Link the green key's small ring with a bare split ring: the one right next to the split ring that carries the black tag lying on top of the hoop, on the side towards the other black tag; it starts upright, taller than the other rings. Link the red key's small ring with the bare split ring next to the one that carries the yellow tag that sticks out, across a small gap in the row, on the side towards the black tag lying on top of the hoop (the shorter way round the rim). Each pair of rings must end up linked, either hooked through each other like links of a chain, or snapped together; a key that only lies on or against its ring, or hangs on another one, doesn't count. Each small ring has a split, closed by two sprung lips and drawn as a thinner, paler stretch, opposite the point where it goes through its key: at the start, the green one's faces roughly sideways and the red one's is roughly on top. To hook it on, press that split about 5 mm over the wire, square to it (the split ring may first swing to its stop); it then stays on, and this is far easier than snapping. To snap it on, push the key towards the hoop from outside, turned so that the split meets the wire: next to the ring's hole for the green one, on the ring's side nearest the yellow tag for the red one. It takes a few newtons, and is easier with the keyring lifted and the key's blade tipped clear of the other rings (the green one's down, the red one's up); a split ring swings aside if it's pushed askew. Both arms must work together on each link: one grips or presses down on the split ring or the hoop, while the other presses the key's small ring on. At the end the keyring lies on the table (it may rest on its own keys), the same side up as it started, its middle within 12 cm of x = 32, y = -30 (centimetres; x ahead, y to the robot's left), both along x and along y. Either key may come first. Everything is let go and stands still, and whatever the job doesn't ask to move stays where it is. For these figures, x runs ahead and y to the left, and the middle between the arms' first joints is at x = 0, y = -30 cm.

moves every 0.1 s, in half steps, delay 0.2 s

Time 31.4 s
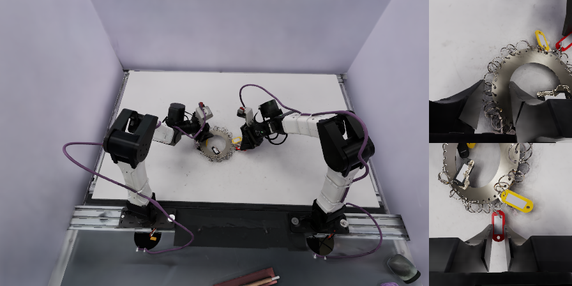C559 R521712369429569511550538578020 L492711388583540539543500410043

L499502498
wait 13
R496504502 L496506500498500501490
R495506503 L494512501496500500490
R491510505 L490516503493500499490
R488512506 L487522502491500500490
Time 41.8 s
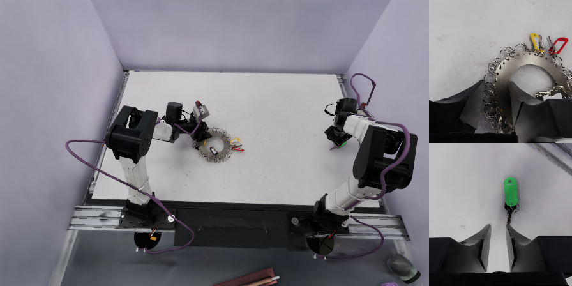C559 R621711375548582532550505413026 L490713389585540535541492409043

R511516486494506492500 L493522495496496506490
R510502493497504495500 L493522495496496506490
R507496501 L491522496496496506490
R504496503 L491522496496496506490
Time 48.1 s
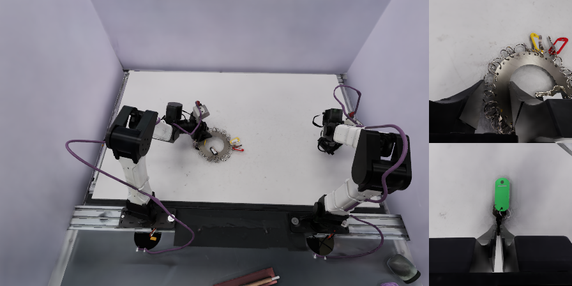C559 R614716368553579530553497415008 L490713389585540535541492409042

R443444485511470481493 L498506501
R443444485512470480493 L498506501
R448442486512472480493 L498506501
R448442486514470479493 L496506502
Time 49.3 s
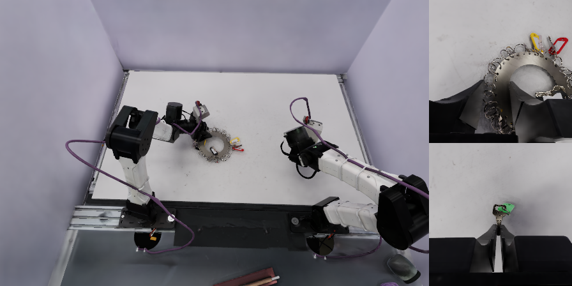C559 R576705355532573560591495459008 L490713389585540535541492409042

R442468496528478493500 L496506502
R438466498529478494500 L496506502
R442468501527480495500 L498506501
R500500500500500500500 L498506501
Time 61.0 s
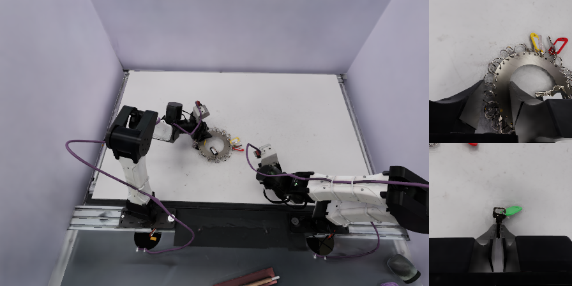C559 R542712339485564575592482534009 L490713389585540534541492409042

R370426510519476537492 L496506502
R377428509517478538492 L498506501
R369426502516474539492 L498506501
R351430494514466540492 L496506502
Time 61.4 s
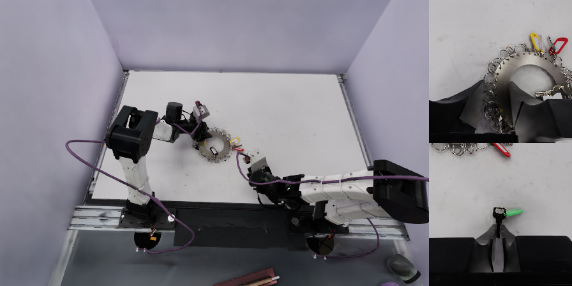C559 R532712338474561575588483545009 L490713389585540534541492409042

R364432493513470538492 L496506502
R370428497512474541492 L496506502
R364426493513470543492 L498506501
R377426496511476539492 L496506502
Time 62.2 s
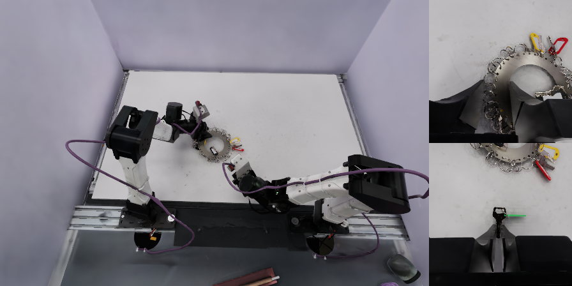C559 R515713334455557569577486562009 L490713389585540534541492409042

R365424486509468543492 L496506502
R380422490509474543492 L498506501
R387420491509476543492 L498506501
R392420490508480541492 L498506501
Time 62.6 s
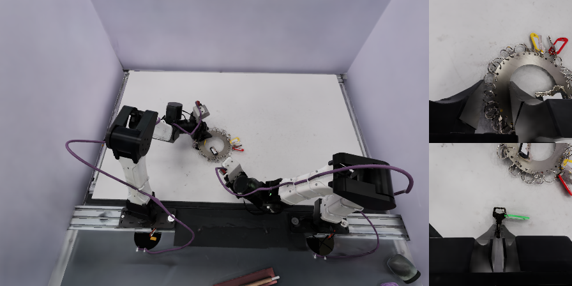C559 R507714332446555564571488570009 L490713389585540534541492409042

R393420492508480541492 L496506502
R396420490507482539492 L496506502
R402420492507482539492 L498506501
R403420491507482539492 L498506501
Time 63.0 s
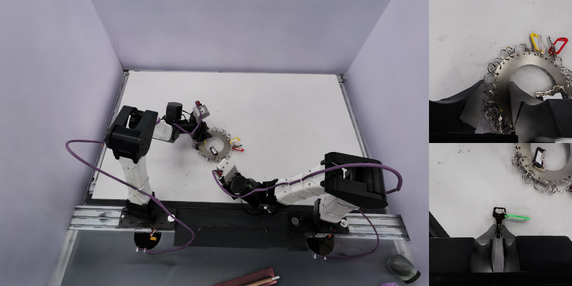C559 R502714331441554560566490574009 L490713389585540534541492409042

R404422493507482539492 L496506502
R406422492508484537492 L496506502
R411420494508486537492 L498506501
R417418496508488537492 L498506501
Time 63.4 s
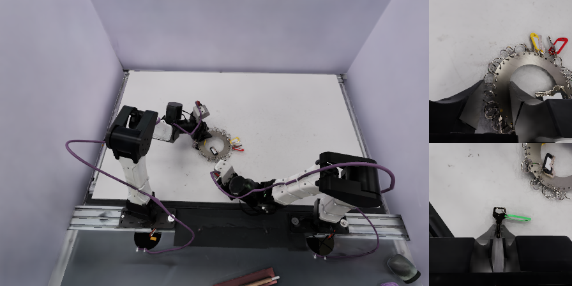C559 R499714330438553558563491577009 L490713389585540534541492409042

R422418497508490537492 L496506502
R425420498507492535492 L496506502
R427422497507492535492 L498506501
R427422497506492533492 L497506499
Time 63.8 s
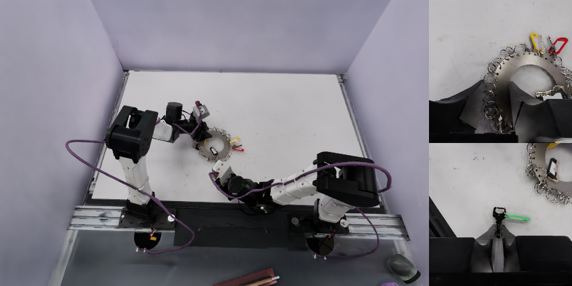C559 R497714330436552556562491578009 L490713389585540534541492409042

R434428498505492531492 L496506502
R453444500504496525492 L496506502
R476466501502498517492 L496506502
R489482501501500511492 L498506501
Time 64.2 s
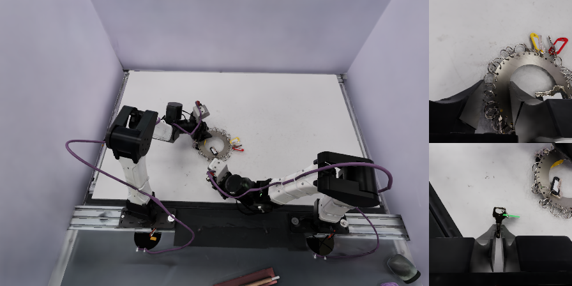C559 R490708329430545555560496580009 L490713389585540534541492409042

R494488501501500506492 L498506501
R498494501 L498506501
L498506501
L498506501
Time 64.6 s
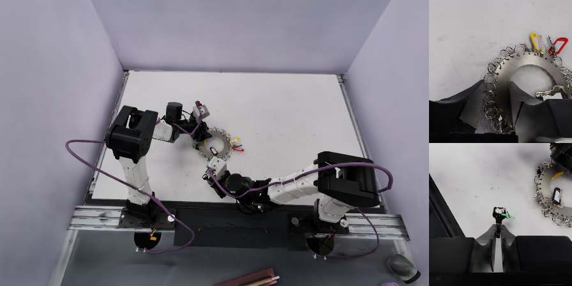C559 R487704329427540555559498580009 L490713389585540534541492409042

R504502500 L496506502
R504502500 L496506502
R504502500 L498506501
R504502500 L496506502
R504502500 L496506502
R504502500 L498506501
R504502500 L498506501
R504502500 L496506502
L498506501
R504502500 L496506502
L496506502
R504502503484496504492 L498506501
R505504506469492509492 L498506501
R505506506455486514492 L496506502
R506510508447486516492 L496506502
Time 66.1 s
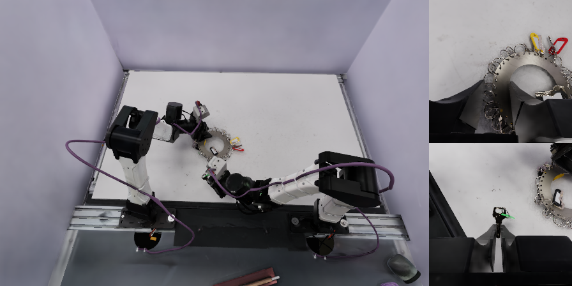C559 R487703329425540553558501581009 L490713389585540534541492409042

R503514496445480515492 L498506501
R500516487441478517492 L498506501
R497512486439476518492 L498506501
R495508487440476519492 L496506502
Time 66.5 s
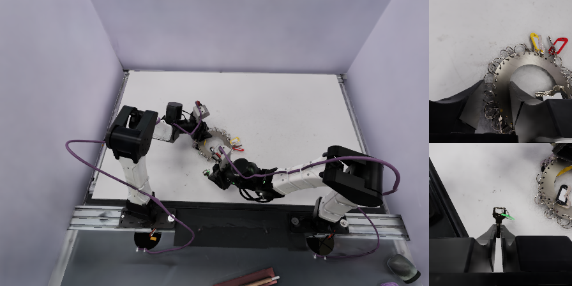C559 R488703333420543542555523580009 L490713389585540534541492409042

R494508488440476519492 L496506502
R491508487440476519492 L498506501
R484508495445476519492 L497506499
R479500504450478521492 L498506501
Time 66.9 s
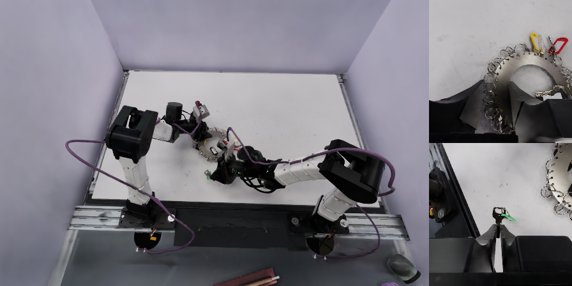C559 R490704334414545525547548575009 L490713389585540534541492409042

R472504521466482517492 L497506499
R471508535479486515492 L496506502
R470508547489490513492 L496506502
R474508554494492510492 L498506501
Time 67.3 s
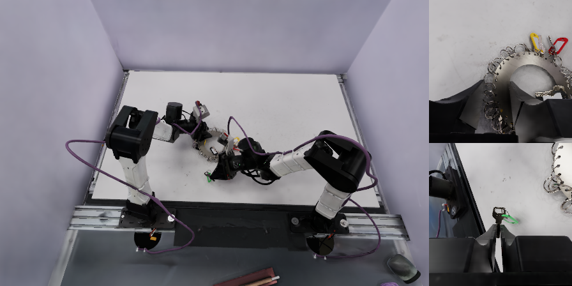C559 R490707335411544511540565565009 L490713389585540534541492409042

R480502544496494506492 L498506501
R483500542498494505492 L496506502
R488504538497494504492 L498506501
R492512538496494502492 L498506501
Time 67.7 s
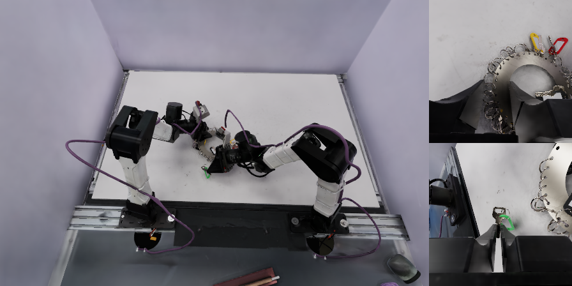C559 R486708343409541508536569563009 L490713389585540534541492409042

R498520530497494499492 L496506502
R501520524497494499492 L496506502
R501518520497494499492 L497506499
R502518521497494499492 L498506501
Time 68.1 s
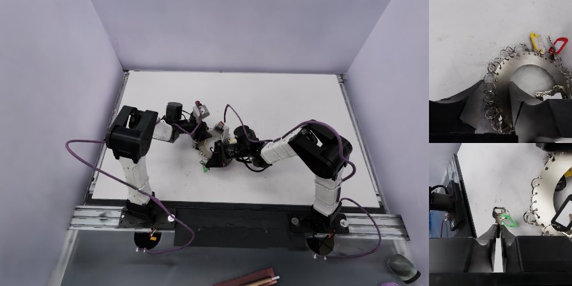C559 R485708348408539508535569563009 L490713389585540534541492409042

R503518523497494499492 L498506501
R504518525497494499492 L496506502
R503516519497494499492 L496506500
R502516513497494499492 L496506502
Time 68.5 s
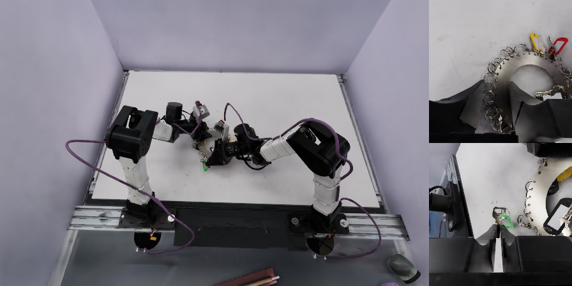C559 R485709350408539508535569563009 L490713389585540534541492409042

R501514506497494499492 L498506501
R500514504496494497492 L498506501
R500514504496494497492 L497506499
R500514504497496499492 L496506502
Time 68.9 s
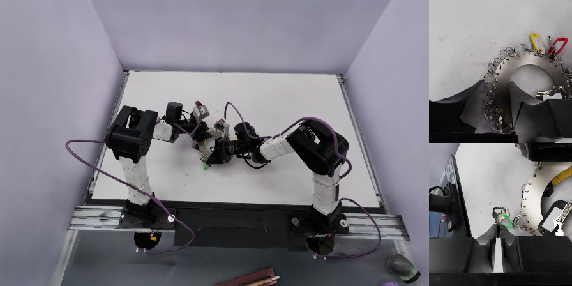C559 R486709351408539508535569563009 L490713389585540534541492409042

R500512504 L496506502
R503510501 L498506501
L498506501
R498496501 L496506502
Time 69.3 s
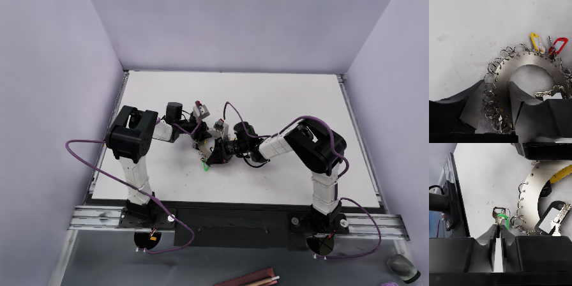C559 R486711352408540506534570563009 L490713389585540534541492409042

R499496503 L496506502
R499496503 L496506502
L498506501
L497506499
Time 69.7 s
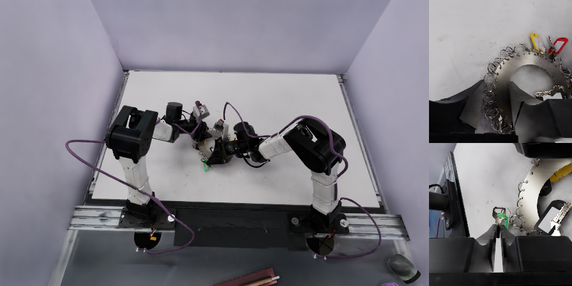C559 R486711352408540505534570563009 L490713389585540534541492409042

L496506502
L498506501
L498506501
R503496501 L496506500
R505494502 L496506502
R511492503 L496506502
R515494503 L498506501
R513494500 L498506501
R509494495 L496506502
R506494490 L496506502
R506496490 L497506499
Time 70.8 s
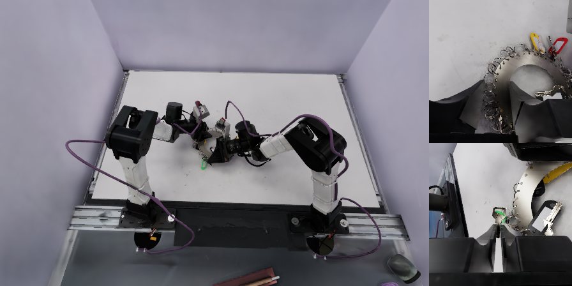C559 R487711353408539506534570563009 L490713389585540534541492409042

R506494490 L498506501
R506496490 L496506502
R504494491 L496506502
R504496491 L497506499
R504496494 L496506502
R502498495 L496506502
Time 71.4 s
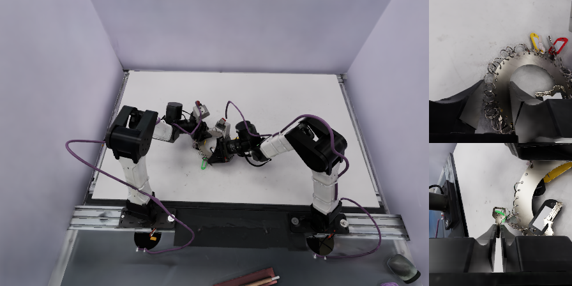C559 R487711353408539506534570563009 L490713389585540534541492409042

R503502496 L498506501
R501504497 L498506501
R501504497 L497506499
L497506499
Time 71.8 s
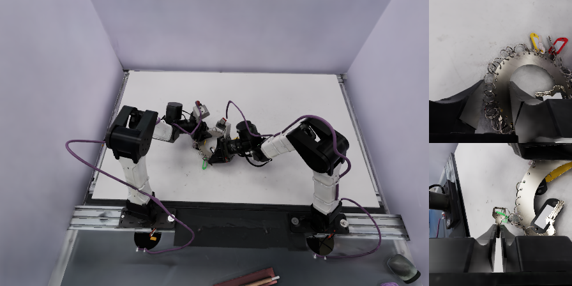C559 R488710353408539506534570563009 L490713389585540534541492409042

L496506502
L498506501
R504504498 L497506499
R508506498 L496506502
R511506499 L498506501
R513502503 L497506499
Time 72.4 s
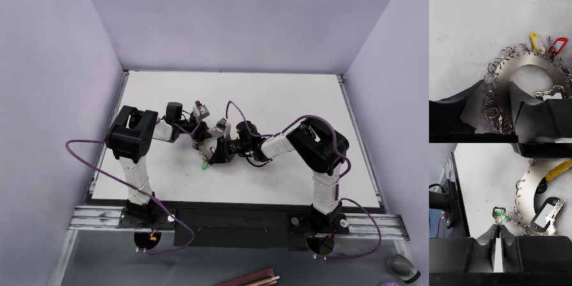C559 R488710352408539506534570563009 L490713389585540534541492409042

R514500506 L497506499
R515498508 L496506502
R514498506 L498506501
R513498503 L496506502
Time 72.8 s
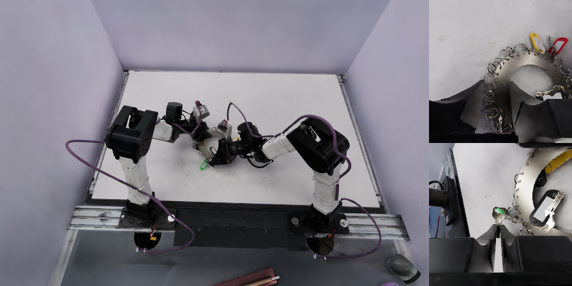C559 R489711351408540504534570562009 L490713389585540534541492409042

R509498504 L496506500
R505496509 L496506502
R500492513 L498506501
R499490512 L496506502
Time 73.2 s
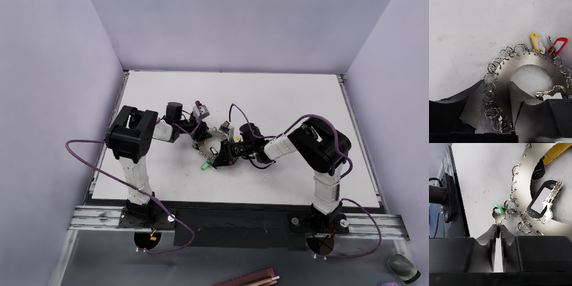C559 R492712350409541504534571562009 L490713389585540534541492409042

R499490512 L498506501
R497490513 L497506499
R497490513 L498506501
R498492510 L496506500
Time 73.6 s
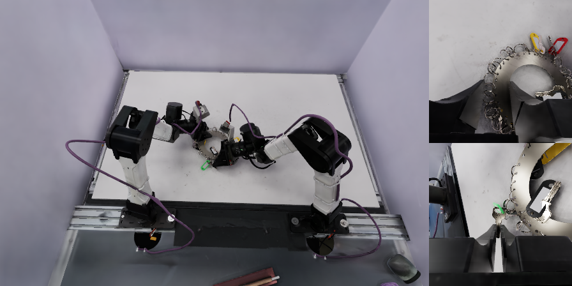C559 R492712350409541504534571562009 L490713389585540534541492409042

R498492510 L498506501
R498492510 L497506499
R498494510 L496506502
R497496508 L497506499
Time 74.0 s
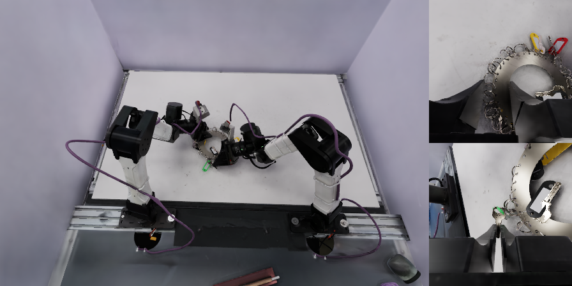C559 R492712351408540504533571562009 L490713389585540534541492409042

R499502503 L497506499
R500506500 L497506499
R500508500 L497506499
R500506500 L497506499
